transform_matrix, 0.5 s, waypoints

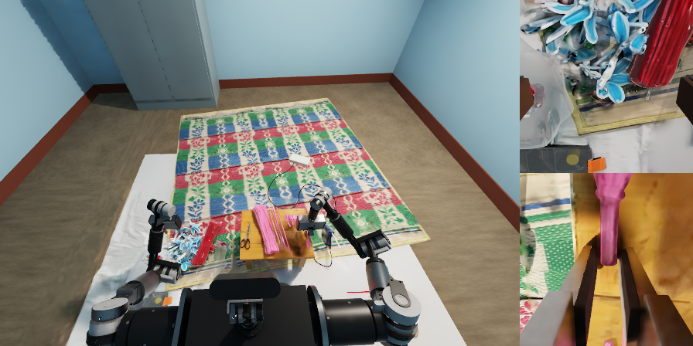R 455 -297 272, 0 0 -100, -3 100 0, 12. L 489 468 281, 1 0 -100, -4 -100 0, 74. Camera -81 -42 1432, 65 0 -76, -3 -100 -3
right matrix: -0.999 -0.032 -0.002 0.455 -0.032 0.999 0.005 -0.297 0.002 0.005 -1.000 0.272; gripper: 0.012
left matrix: 0.999 -0.040 0.007 0.489 -0.040 -0.999 0.004 0.468 0.007 -0.005 -1.000 0.281; gripper: 0.074

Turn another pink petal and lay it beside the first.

right matrix: -0.993 0.107 0.042 0.457 0.109 0.993 0.043 -0.294 -0.037 0.047 -0.998 0.293; gripper: 0.011
